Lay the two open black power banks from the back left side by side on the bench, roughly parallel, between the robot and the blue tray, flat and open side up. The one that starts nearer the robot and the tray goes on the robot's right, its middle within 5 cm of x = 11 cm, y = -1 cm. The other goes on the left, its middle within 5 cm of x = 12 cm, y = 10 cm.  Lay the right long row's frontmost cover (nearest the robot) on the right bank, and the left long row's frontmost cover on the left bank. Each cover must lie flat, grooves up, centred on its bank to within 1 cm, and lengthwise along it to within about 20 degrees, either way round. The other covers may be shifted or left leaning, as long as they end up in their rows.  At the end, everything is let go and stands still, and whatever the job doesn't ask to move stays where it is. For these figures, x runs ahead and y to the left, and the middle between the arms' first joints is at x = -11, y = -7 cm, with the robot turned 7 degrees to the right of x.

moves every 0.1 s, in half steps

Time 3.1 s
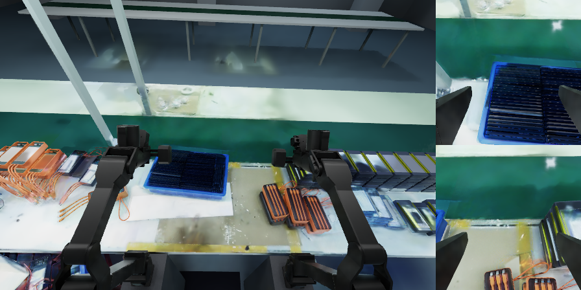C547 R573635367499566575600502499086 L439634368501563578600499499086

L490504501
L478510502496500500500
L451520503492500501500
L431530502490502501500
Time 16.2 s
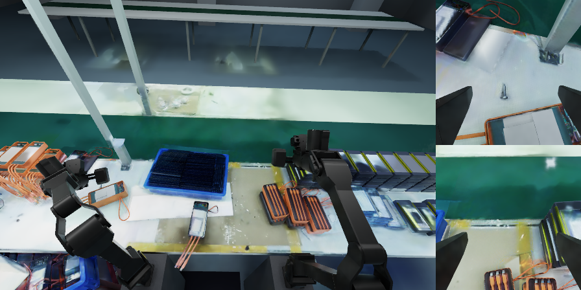C547 R573635367499566575600502499086 L364673362481573566596499529085

L363514555508488503500
L367520556508490501500
L367522556508490501500
L369526556508490503500
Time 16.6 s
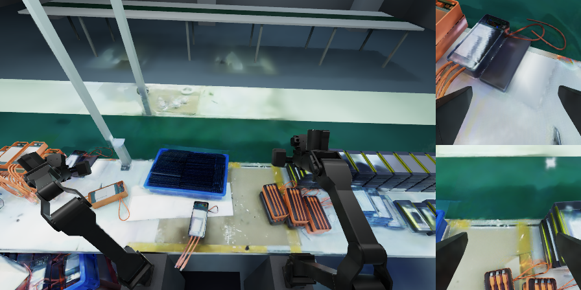C547 R573635367499566575600502499086 L337678373475569568593499536085

L375528558508490503500
L398526549506492503500
L415522539504494500500
L445514526
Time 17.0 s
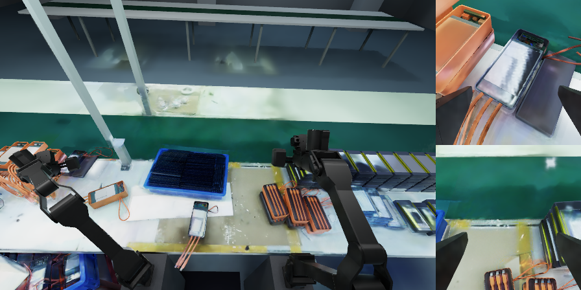C547 R573635367499566575600502499086 L317684383471567569592498540085

L464508518502496500500
L485504508
L496500504
hold
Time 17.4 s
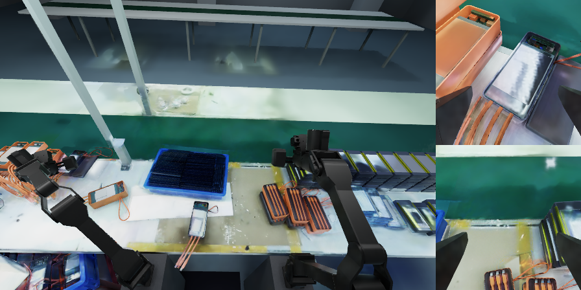C547 R573635367499566575600502499086 L314686384471567569591498541085

hold
hold
hold
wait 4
L497506506502502500460
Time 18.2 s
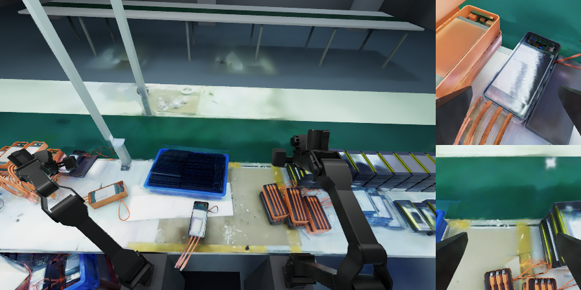C547 R573635367499566575600502499086 L314686384470566569591498541078

L495516509500502502460
L494526513500502500460
L492532515500500500480
L493530509
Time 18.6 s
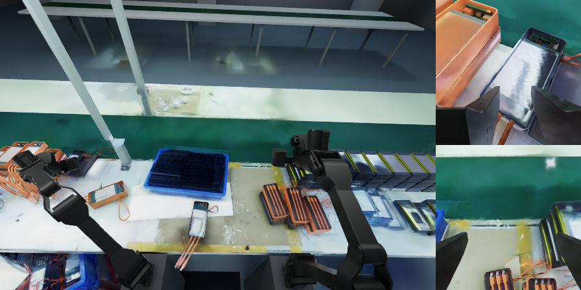C547 R573635367499566575600502499086 L313691387471566569591498541030

L497528508
L498524502
L500526502
L502526500
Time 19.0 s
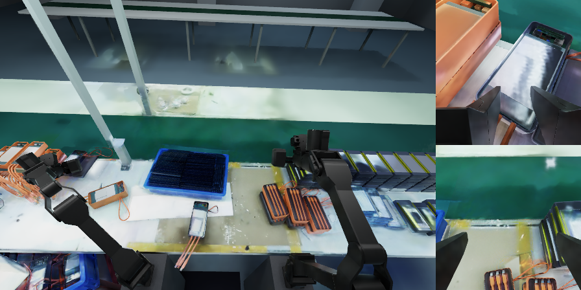C547 R573635367499566575600502499086 L313694387470565570591499541029

L502526498
L501520490498498498500
L500518480496494498500
L500518466496490496500
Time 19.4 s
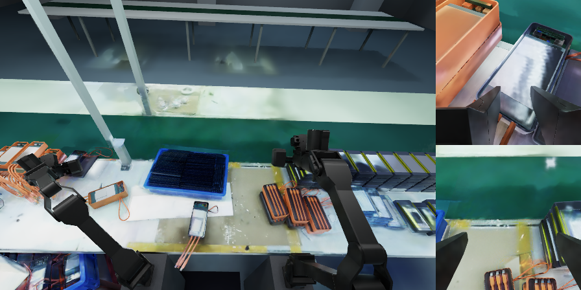C547 R573635367499566575600502499086 L313694386468564570591500542029

L497518457496488496500
L497520451496486496500
L499516452496482496500
L505520452494480495500
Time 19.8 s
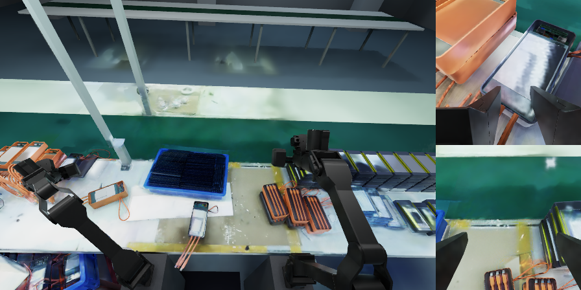C547 R573635367499566575600502499086 L313694378462565566586499550028

L507518453494478495500
L509518453494476495500
L500500500500500500500
L500500500500500500500
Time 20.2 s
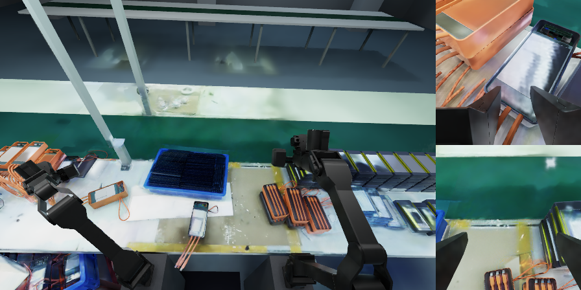C547 R573635367499566575600502499086 L312694375458565563583500556029

L502506498
L505506492
L500508496
L500508496
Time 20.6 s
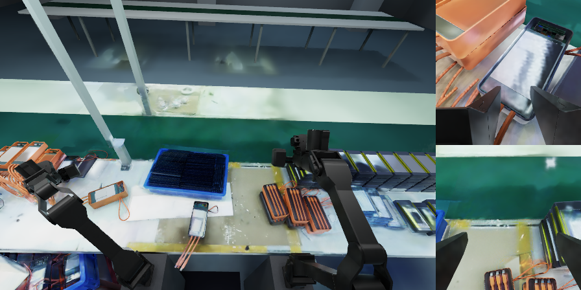C547 R573635367499566575600502499086 L313694375458566563583499556029

L501514494
L501520490
L504518478498490498500
L506514468496484496500
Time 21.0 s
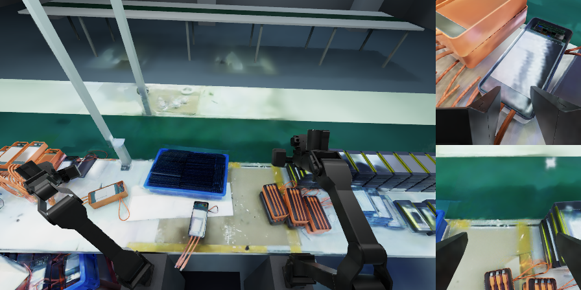C547 R573635367499566575600502499086 L314694374456565562582500558029

L506514462495480493500
L508512465496480496500
L510514465496480496500
L508516463495480493500
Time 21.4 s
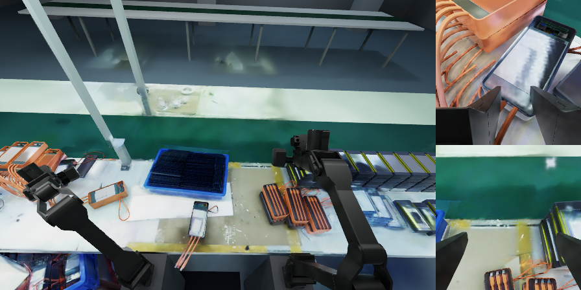C547 R573635367499566575600502499086 L315694368449567555573500568028

L506510468496484496500
L507512471496486496500
L506508481496492496500
L503496492496496496500
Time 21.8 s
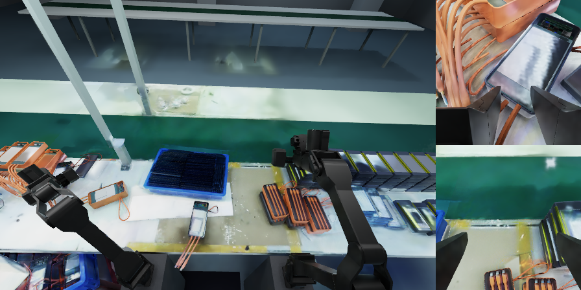C547 R573635367499566575600502499086 L315694363447569549567499574029

L502480498496506496540
L500466504496512498540
L496468514494530495540
L495472524493546493521
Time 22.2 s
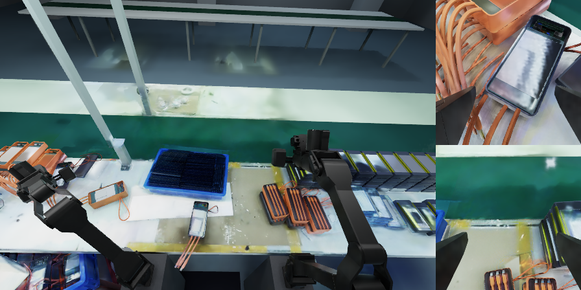C547 R573635367499566575600502499086 L315690364457573552576499565082

L496478522493548493507
L496482518492542495500
L498488514496528498500
L499490510498520498500
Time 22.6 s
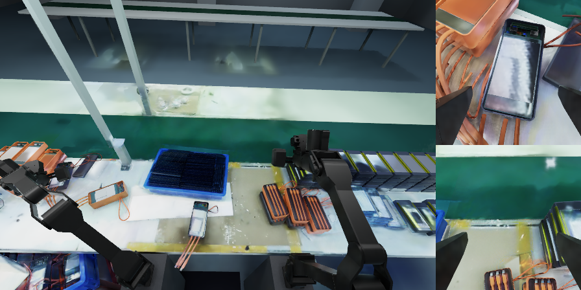C547 R573635367499566575600502499086 L314688367474577558590498543085

L500496504498508498500
L500496502
hold
L498496502
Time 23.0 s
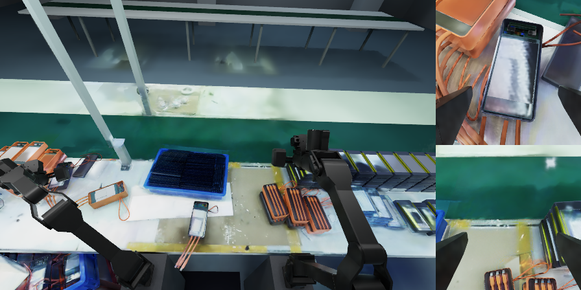C547 R573635367499566575600502499086 L314687367476578558591497541085

hold
hold
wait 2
L499504508502502502500
L494504517
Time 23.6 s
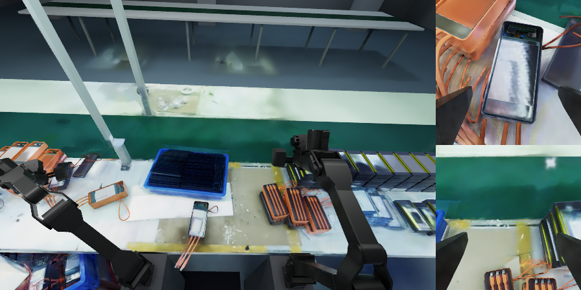C547 R573635367499566575600502499086 L314687368475577559591498541085

L488512535504502502500
L485516547506502503500
L485522545508500505500
L488528535508500505500
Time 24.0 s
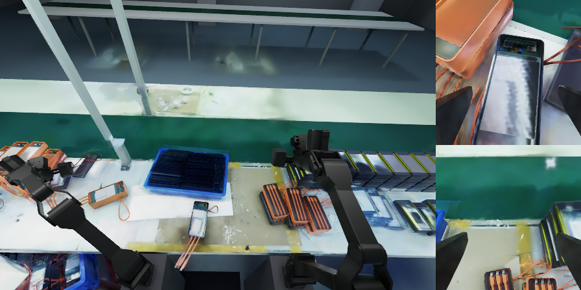C547 R573635367499566575600502499086 L311691377474574562592498540085

L494532517504500500500
L497538506498502498500
L498532500
L498526500
